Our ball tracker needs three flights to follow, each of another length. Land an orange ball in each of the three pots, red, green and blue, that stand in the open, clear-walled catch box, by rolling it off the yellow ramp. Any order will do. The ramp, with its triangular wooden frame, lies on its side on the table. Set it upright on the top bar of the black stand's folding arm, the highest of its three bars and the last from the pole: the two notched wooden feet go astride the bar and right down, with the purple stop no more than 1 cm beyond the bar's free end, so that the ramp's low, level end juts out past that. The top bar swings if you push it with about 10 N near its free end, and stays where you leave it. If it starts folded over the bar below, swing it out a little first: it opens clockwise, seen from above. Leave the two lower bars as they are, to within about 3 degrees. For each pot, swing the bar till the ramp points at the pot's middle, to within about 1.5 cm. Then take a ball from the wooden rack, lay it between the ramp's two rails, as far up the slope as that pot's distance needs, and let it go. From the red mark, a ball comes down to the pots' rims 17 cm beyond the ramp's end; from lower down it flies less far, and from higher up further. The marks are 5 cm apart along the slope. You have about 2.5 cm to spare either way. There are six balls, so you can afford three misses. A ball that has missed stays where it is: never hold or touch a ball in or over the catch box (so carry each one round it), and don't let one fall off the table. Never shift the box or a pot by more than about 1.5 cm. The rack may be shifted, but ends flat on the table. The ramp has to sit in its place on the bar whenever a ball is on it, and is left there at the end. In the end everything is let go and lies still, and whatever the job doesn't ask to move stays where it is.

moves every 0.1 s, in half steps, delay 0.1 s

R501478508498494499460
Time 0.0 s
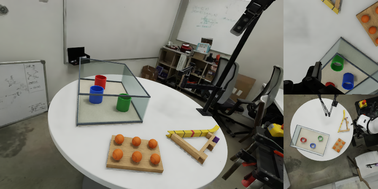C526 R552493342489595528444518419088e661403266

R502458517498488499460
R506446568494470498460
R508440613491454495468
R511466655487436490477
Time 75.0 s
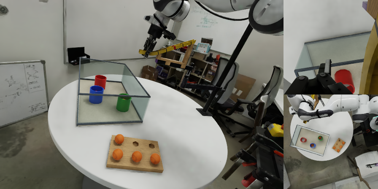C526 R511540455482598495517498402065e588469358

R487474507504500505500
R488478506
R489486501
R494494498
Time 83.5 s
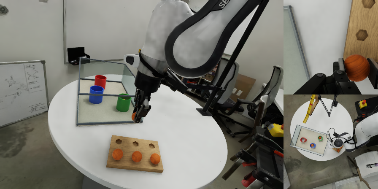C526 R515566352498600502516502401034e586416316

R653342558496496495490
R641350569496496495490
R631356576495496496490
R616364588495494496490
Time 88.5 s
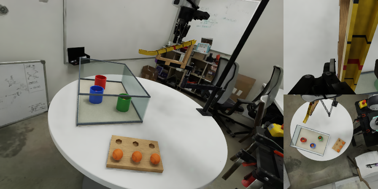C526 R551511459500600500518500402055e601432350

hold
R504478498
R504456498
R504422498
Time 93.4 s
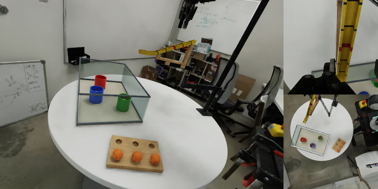C526 R551491459500600500518499402055e601431350

done
